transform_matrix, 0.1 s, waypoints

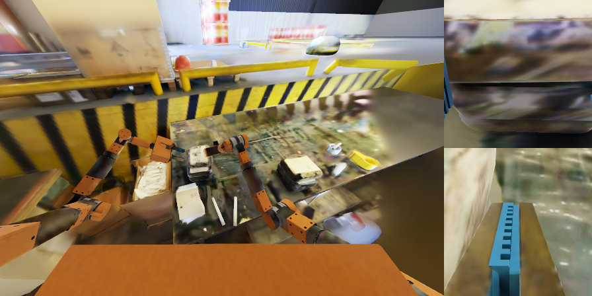R 619 48 170, 64 23 -73, 34 -94 0, 0. L 594 251 170, 16 -80 -58, -98 -19 0, 64. Base. Camera 59 -1 704, 74 1 -67, 0 -100 -2
right matrix: 0.686 0.341 0.643 0.619 0.250 -0.940 0.232 0.048 0.683 0.002 -0.730 0.170; gripper: 0.000
left matrix: 0.109 -0.982 0.156 0.594 -0.569 -0.190 -0.800 0.251 0.815 -0.002 -0.580 0.170; gripper: 0.064
base: 0.000 0.000 0.000

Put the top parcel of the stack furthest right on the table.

right matrix: 0.688 0.344 0.639 0.617 0.253 -0.939 0.233 0.050 0.680 0.001 -0.733 0.160
left matrix: 0.116 -0.981 0.153 0.594 -0.571 -0.192 -0.798 0.251 0.813 0.006 -0.583 0.162; gripper: 0.065
